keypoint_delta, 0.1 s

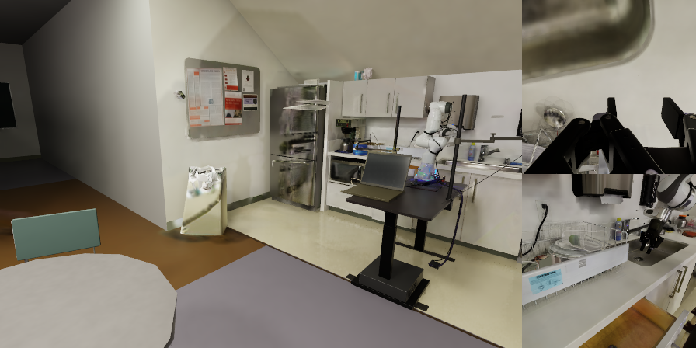R 1880 496 3080, -20 94 28, -84 -2 -54, 48. Camera 587, 0 23 97, 100 0 0

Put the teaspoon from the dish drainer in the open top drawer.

R582533560480489530475491499
